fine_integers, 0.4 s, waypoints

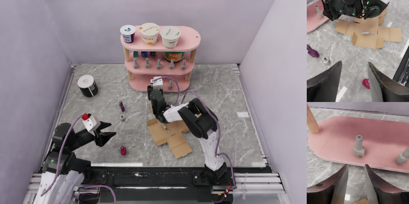R 471 -17 94, 98 13 -14, 14 -99 2, 31. L 155 166 226, 58 -80 -17, -81 -59 1, 47. Camera -187 -25 966, 54 1 -84, 1 -100 0
47106,-1711,9393,-23170,-1805,-20061,3097,15511,16550,22627,18110,-9197,15263,4689

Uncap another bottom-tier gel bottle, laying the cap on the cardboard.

47530,-1780,10777,-22549,-1238,-20587,3120,15513,16551,22623,18112,-9196,15263,4662
